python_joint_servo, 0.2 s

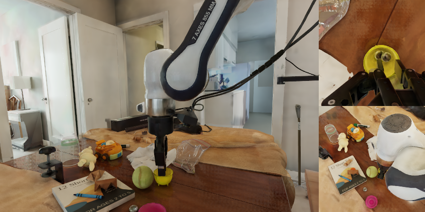R joints 22 18 -5 -134 1 152 -13, 494 156 48, 0 -1 -100, -51 86 -1, 26. Camera 200 554 297, 60 -80 -11, -80 -60 -3
arm.servo_j([0.388, 0.317, -0.081, -2.337, 0.013, 2.660, -0.221])
arm.gripper.move(0.026)

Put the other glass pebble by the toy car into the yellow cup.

arm.servo_j([0.379, 0.308, -0.075, -2.341, 0.025, 2.653, -0.235])
arm.gripper.move(0.032)
